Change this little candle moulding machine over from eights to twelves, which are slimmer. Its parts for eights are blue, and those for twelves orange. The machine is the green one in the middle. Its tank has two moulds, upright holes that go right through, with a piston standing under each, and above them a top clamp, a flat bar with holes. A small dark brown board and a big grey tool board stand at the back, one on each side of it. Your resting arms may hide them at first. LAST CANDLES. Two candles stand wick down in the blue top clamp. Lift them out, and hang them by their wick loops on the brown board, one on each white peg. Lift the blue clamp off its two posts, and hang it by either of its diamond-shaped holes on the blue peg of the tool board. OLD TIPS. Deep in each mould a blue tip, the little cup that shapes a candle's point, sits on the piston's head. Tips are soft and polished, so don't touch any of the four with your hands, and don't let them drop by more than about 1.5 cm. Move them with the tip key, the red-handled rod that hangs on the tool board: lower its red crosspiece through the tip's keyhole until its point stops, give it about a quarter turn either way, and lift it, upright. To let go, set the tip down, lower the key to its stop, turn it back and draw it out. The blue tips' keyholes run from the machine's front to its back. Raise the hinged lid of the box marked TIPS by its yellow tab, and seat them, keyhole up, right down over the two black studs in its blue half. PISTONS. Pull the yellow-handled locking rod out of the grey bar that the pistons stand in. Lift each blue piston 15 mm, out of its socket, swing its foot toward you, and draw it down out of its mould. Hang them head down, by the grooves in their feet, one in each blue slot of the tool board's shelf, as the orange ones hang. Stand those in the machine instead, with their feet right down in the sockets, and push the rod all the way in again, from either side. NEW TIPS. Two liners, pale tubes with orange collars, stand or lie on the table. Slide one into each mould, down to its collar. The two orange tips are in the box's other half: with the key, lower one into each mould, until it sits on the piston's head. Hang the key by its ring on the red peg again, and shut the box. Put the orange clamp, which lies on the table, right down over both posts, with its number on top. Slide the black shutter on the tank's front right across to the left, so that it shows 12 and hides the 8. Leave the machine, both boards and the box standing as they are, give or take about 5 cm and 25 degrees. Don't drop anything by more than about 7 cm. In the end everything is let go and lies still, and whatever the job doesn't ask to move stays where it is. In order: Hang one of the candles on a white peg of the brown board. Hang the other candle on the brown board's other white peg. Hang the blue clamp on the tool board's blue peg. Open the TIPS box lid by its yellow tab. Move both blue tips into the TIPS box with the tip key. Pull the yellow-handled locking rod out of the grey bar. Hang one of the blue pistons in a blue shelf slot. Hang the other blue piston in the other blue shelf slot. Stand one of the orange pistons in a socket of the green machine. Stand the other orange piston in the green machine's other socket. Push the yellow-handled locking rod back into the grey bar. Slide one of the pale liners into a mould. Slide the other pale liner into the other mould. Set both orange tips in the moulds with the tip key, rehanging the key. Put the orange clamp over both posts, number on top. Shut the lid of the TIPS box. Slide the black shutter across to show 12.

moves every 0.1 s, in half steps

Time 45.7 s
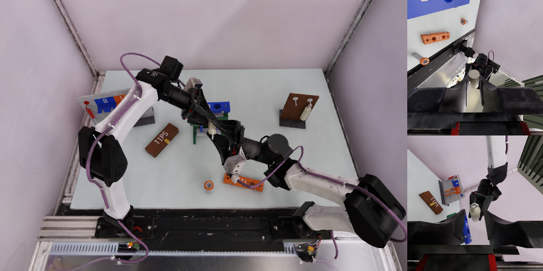C559 R503661355405481524525407526048 L508665364587547482550416523024

R500498500500500500460
R500498500500500500460
R500500500500500500463
R500500498500500500478
R500500498500500500478
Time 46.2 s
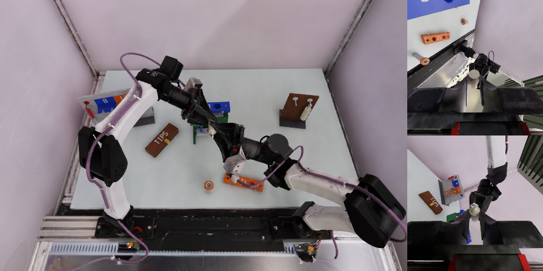C559 R503661355405481525525407525023 L508665364587547482550416523024

R500500500500500500478
R500500498
R500500498
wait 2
L500498498500500500516
L500498498500500500516
L500498498500500500515
L498498500
R504494501 L498498500
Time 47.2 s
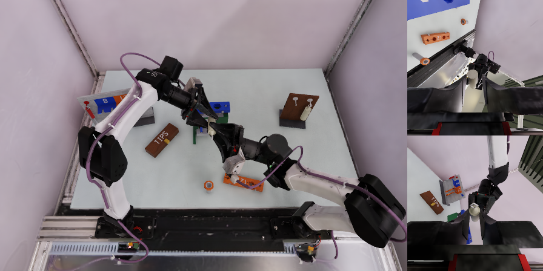C559 R503661355405482524525407526023 L508665364587547482550416523038

R504494501
R504494501
R504496501 L484490502
R502494500 L466482505
R502496498 L451474509
R502496498 L441474511
R522504501499502504490 L456488503494502501500
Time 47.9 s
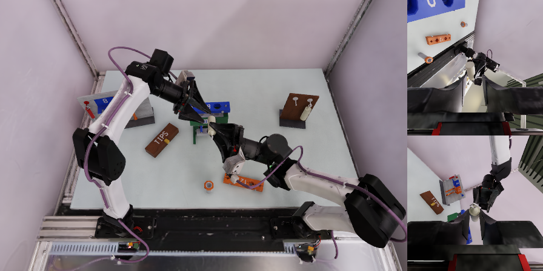C559 R503661355405482524525407526024 L502660366587548486550415519038

R544512499495506507490 L477504495490504500500
R565526513486516514490 L495514491486506500500
R576546521477522520490 L501514494488504498500
R575556531469528523490 L503512495488504498500
R579556541466532527490 L504508497490502498500
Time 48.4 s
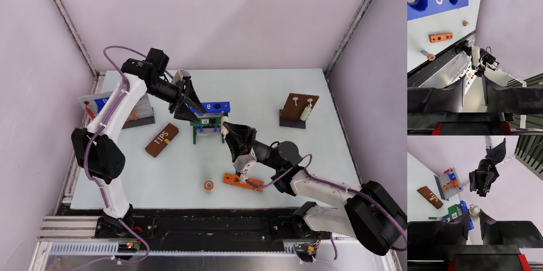C559 R514665358410476537536412530024 L499659366586548485551416520038

R581550544466536529490 L504508497490502498500
R584550546464538532490 L502506500491502497500
R586552546464538532490
R588554545465538534490
R588556545465538534490
